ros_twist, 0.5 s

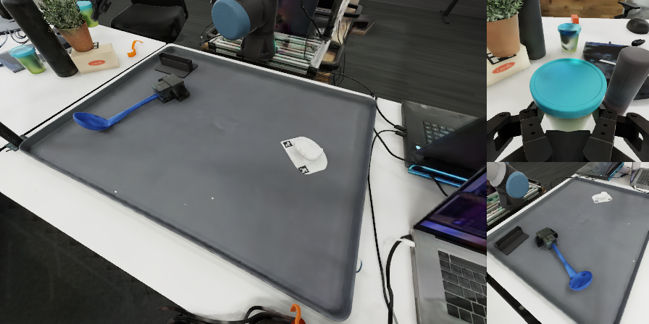R 208 -690 82, 86 4 -50, 5 -100 1, 56. Camera 836 313 412, -54 -24 -81, -42 91 2

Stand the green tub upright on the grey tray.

twist: {linear: {x: 0.025, y: 0.267, z: 0.018}, angular: {x: 0.00, y: 0.00, z: 0.59}}
gripper: {position: 0.016}
